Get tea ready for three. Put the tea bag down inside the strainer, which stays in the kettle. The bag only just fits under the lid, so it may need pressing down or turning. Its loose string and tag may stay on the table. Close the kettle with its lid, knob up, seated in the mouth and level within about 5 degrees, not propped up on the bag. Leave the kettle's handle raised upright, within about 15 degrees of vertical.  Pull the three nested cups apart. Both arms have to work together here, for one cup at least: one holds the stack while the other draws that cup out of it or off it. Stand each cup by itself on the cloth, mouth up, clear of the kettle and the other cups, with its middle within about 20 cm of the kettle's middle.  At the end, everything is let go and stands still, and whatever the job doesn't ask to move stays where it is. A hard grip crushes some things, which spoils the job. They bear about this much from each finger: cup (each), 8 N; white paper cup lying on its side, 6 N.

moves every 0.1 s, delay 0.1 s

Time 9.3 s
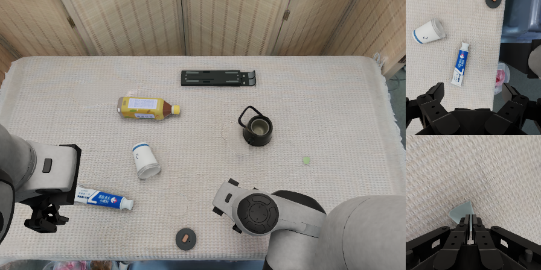C567 R529710274509598516550482585003e552553220 L428646271500600497505497400085e434560155

R501501498
R501501498
R501501498
R501479500
R502457502
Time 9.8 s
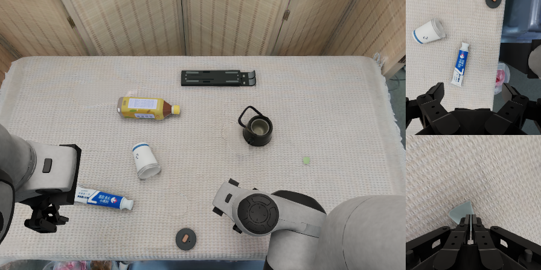C567 R529710274508598516550482585003e553553219 L428646271500600497505497400085e434560155

R505448512499504503497e541492425
R506442519500508506498
R509452525500512511498
R512465530499515514498
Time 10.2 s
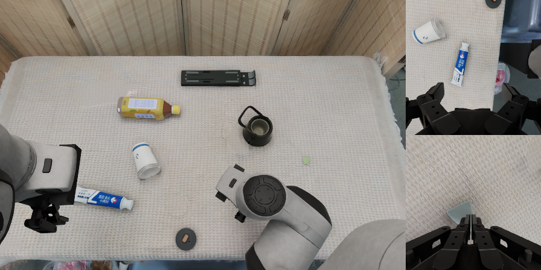C567 R531700280507599514557484580002e559551209 L428646271500600497505497400085e434560155

R509479521498510510498
R508486526497511510498
R506489531496512510498
R503491527496510509498
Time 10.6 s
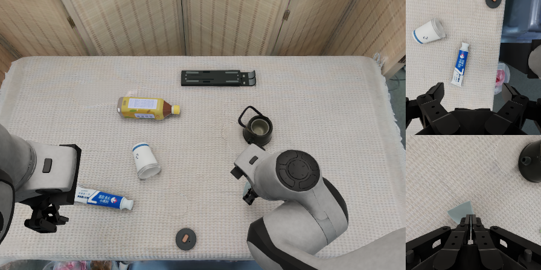C567 R535693288498599514571492570002e565551205 L428646271500600497505497400085e434560155

R506492532495511509499
R507492536494512510499
R504494529495509508499
R505492534494510509499
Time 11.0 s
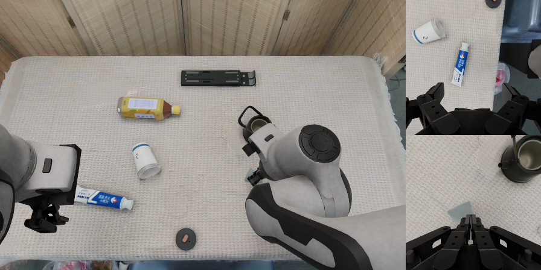C567 R538691298490599512581501558001e565552209 L428646271500600497505497400085e434560155

R505492536493512511499
R502493530494509509499
R503492535494510510499
R502492537493511511499
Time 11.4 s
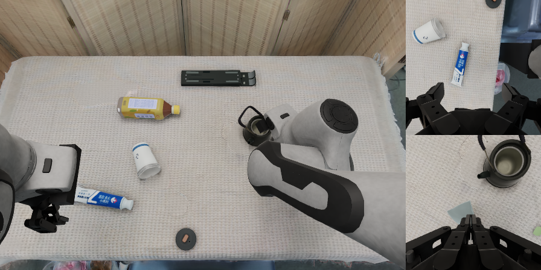C567 R542689308483598510589510545001e562552215 L428646271500600497505497400085e434560155

R499494530494508510499
R501493535493509510499
R500492539492511511499
R497493532494508510499
